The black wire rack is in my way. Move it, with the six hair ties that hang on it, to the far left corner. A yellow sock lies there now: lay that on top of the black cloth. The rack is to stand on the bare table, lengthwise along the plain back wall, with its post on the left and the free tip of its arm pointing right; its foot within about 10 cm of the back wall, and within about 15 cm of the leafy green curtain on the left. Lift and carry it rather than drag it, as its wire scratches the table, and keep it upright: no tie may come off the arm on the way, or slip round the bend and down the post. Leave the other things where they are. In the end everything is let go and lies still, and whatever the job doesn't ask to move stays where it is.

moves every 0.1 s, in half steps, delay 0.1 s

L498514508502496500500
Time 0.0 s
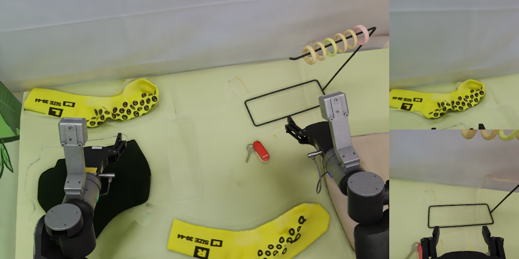C571 R561738341481558579597498525071e590731217 L450738327503559581600497498071e445729199

L497528516504492502500
L497554522504488502500
L496564528506486502500
L499560522504488500500
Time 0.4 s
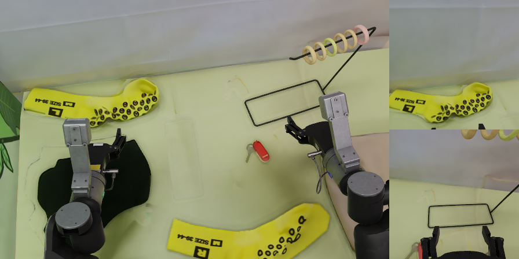C571 R561738341481558579597498525071e590731217 L448746332495555584600499507071e448730199

L501550518502490500500
L497544518504490502500
L499536518504492502500
L499530514502494500500
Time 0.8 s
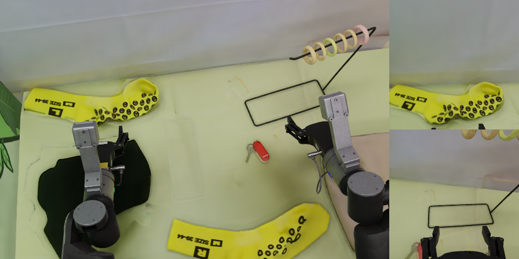C571 R561738341481558579597498525071e590731217 L448754336489552585599500513071e453731200

L499522512502494500500
L500516508
L502514506500498500500e492500506
L498512508502496502500e490498507
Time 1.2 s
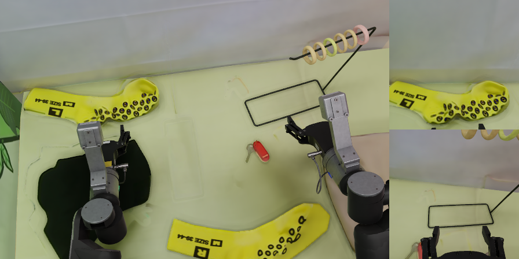C571 R561738341481558579597498525071e590731217 L448758337486551585599499517071e454731201

L498512508
L500514508502498500500
L498512508
L500508504
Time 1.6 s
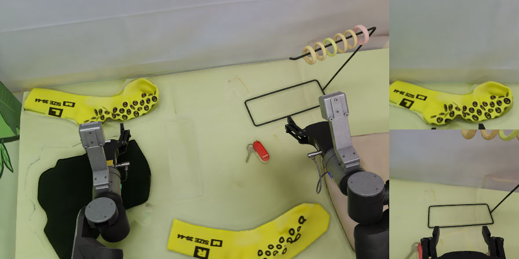C571 R561738341481558579597498525071e590731217 L447761339484550585598499518071e453731202

hold
hold
hold
L497506518500498500500
L494512534
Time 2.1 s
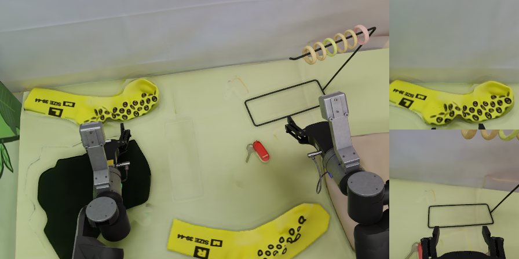C571 R561738341481558579597498525071e590731217 L447761340484550585598500519071e453731204

L492514542498498502500
L494514538
L496510532
L497514524
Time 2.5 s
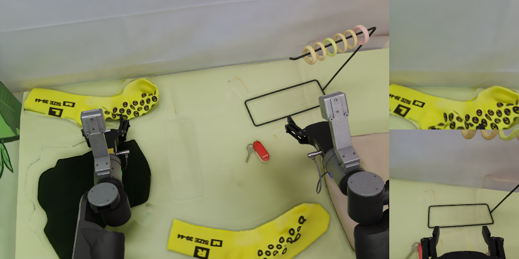C571 R561738341481558579597498525071e590731217 L446764347483551584598501520071e454731211

L497514518
L499514512e485496515
L499512512e483496513
L496506506
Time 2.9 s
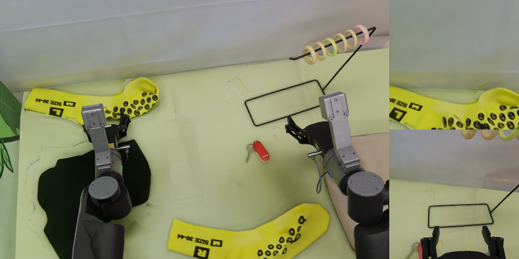C571 R561738341481558579597498525071e590731217 L445767350483551584598500520071e453731214

L498508504
L498512504
L500514504
L500510504
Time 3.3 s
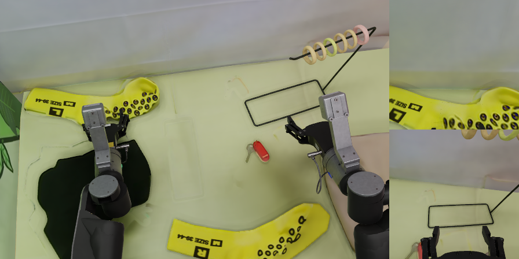C571 R561738341481558579597498525071e590731217 L445769351482551584598501520071e452731215

L502504502498500498460
L502500500498500498460
L500502500500500500460
L500504498500500500460
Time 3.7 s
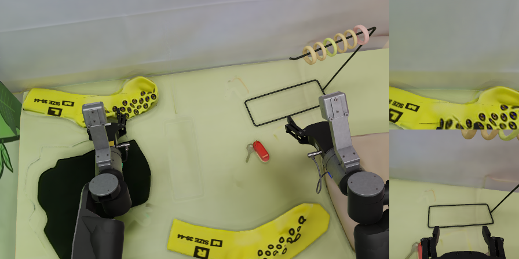C571 R561738341481558579597498525071e590731217 L445769352483551584598500520054e452731216

L500504498498500500460
L500504498498500500460
hold
hold
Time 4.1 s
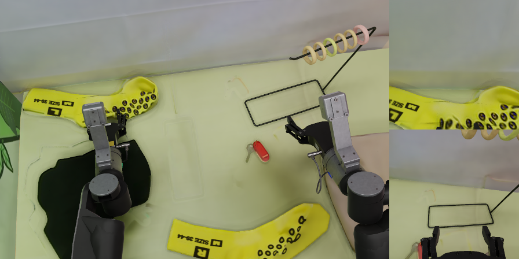C571 R561738341481558579597498525071e590731217 L445769352483551584598500520054e452731215

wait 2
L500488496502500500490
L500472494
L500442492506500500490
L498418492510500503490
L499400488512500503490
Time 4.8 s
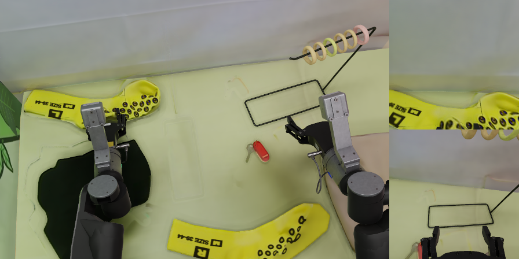C571 R561738341481558579597498525071e590731217 L446760350483549585598500520049e452731213

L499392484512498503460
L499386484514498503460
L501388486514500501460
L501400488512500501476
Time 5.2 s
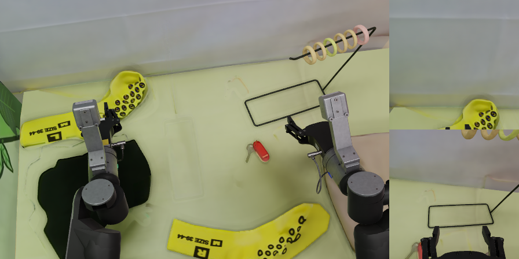C571 R561738341481558579597498525071e590731217 L446740346482543589598500520007e451731210

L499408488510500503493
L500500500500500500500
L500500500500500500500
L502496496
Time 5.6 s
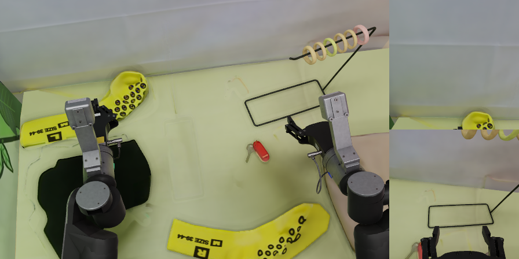C571 R561738341481558579597498525071e590731217 L446735345482542589598500520000e451731210

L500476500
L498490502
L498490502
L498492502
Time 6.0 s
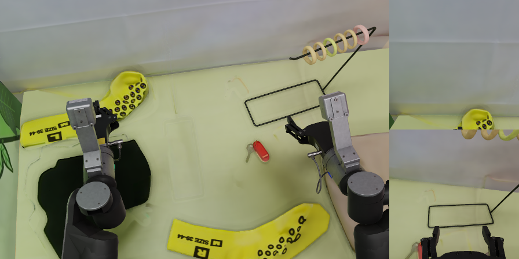C571 R561738341481558579597498525071e590731217 L446733345482541589598500520000e451731210

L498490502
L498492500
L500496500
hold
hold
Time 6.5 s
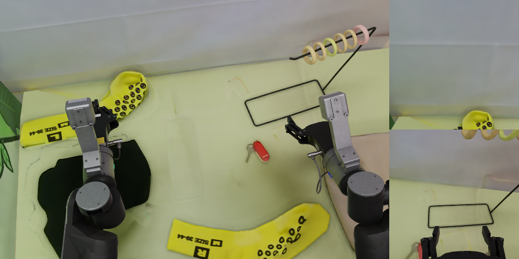C571 R561738341481558579597498525071e590731217 L446732345482541590598500520000e452731210

hold
L502510498498496500524
L502520498496492498524
L508538494492484496528
L510550493488478493514
L520560493486476491519
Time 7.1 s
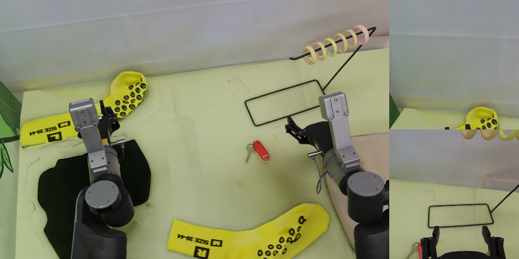C571 R561738341481558579597498525071e590731217 L446738343472545585595499531031e458732212

L518564493484472491514e545500524
L520564493484474491520e531498528
L516550497488480495514
L514542497492484494508
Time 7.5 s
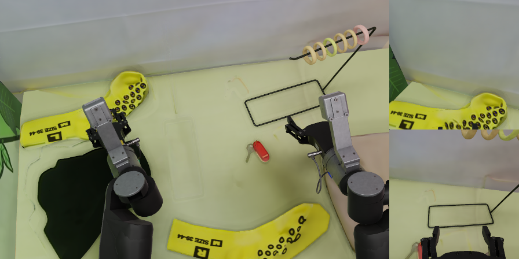C571 R561738341481558579597498525071e590731217 L448750341460555573587499549055e467732216

L510534497492486496511
L506528496492488498510e489498519
L508522498496490496507e475500519
L502514500498494500500
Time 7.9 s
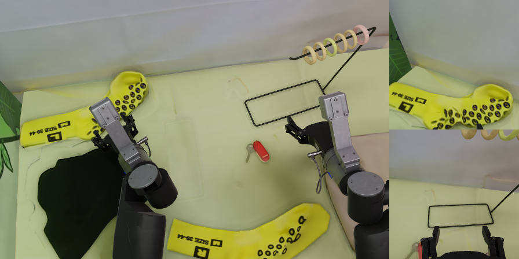C571 R561738341481558579597498525071e590731217 L450756340455560566582499557066e470731219

L504514500496496500500
L504510500
L504510500498496498500e475498515
L502512498498492498500e473498517
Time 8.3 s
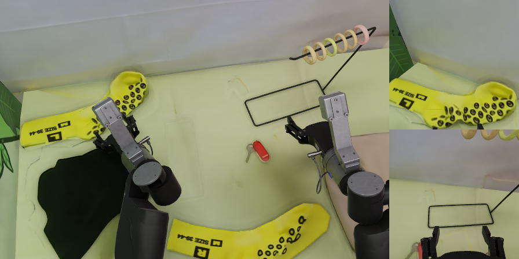C571 R561738341481558579597498525071e590731217 L451759340454562563580498560066e468731221

L500510502498496502500
L504506502
hold
hold
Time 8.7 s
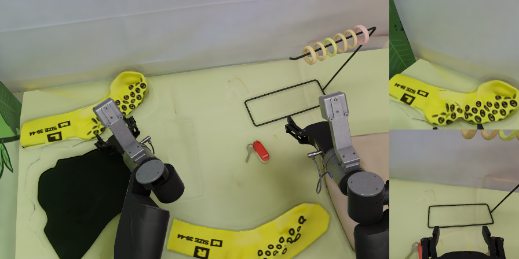C571 R561738341481558579597498525071e590731217 L450760340452562562579500562066e466731223

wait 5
L493508510496500498500
L487516521492500496500
L481518527494502496500
L483516527494502496500e472492531
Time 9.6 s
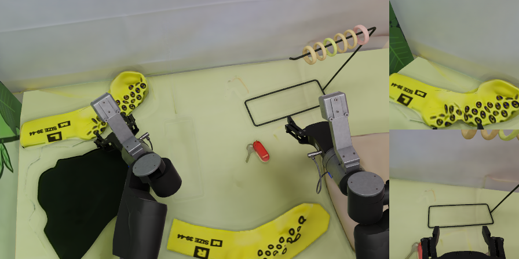C571 R561738341481558579597498525071e590731217 L449763343454566560579500561066e465730226

L483514519494500498500e469492526
L483508515
L489512509500500500500
L494514508
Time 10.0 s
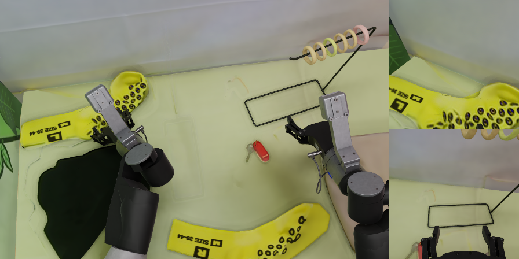C571 R561738341481558579597498525071e590731217 L447766346455568558579500561066e461729230

L494510506498502498500
L496512504e480496507
L494514504e478496507
L494512504
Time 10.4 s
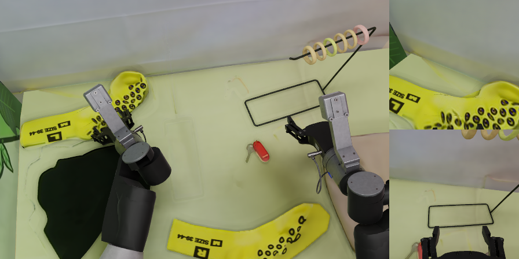C571 R561738341481558579597498525071e590731217 L446769347456569558580500560066e459728231

L498506502500500502460
L500500500500500500460
L500504498500500500460
L500506498500500500460
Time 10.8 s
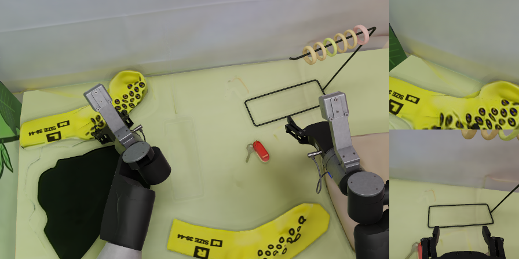C571 R561738341481558579597498525071e590731217 L446769348456568558580500561054e458728232

L500504498498500500460
L500504498498500500460
L498504498
hold
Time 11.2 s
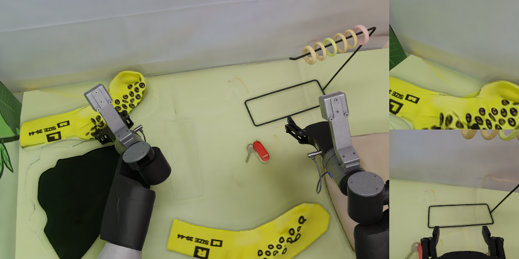C571 R561738341481558579597498525071e590731217 L446769348456568558580500561054e458728232

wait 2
L500492498
L500482496502502500490
L500468496
L500458498504504502490
L500452500
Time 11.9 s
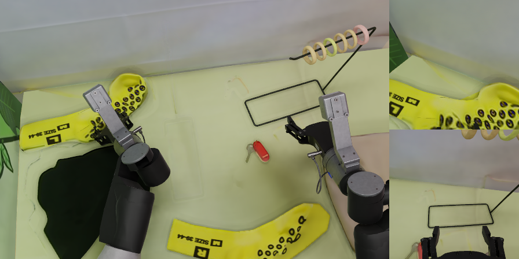C571 R561738341481558579597498525071e590731217 L446765346457568559581500559048e458728231

L498454498504502502460
L500450500504504500460
L500450498504504500460
L498450500
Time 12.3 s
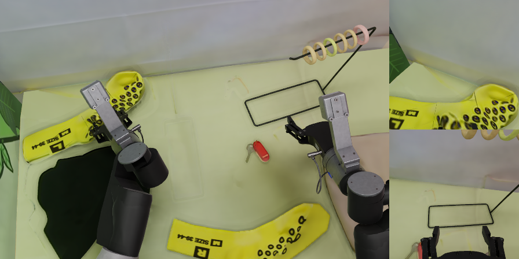C571 R561738341481558579597498525071e590731217 L446757345458568560582500557048e457728230

L498454500504502502490
L500460500
L500466502504502502490
L500478502
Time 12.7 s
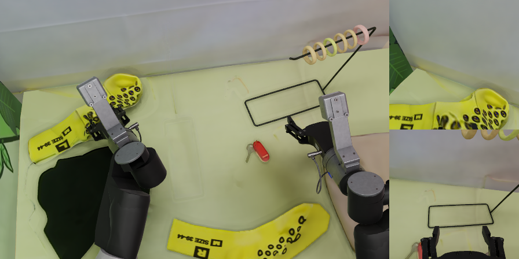C571 R561738341481558579597498525071e590731217 L446751345458567562583500556048e457729230

L500486502
L498490502
L498492502
L498492504
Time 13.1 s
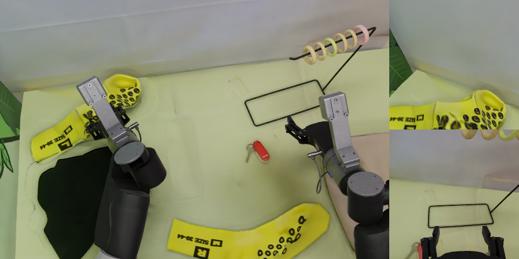C571 R561738341481558579597498525071e590731217 L446750345458566562583500556048e457729230

L500494502
L500494502
L500496502
hold
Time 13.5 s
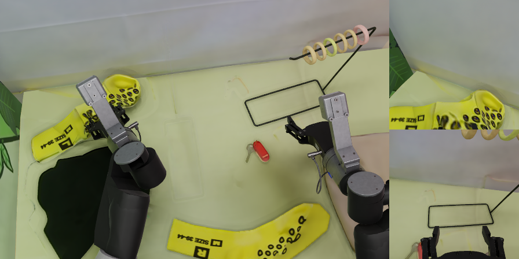C571 R561738341481558579597498525071e590731217 L446750345458566562583500556048e457729230

hold
hold
hold
L498488498504500500490
L498476496506502502490
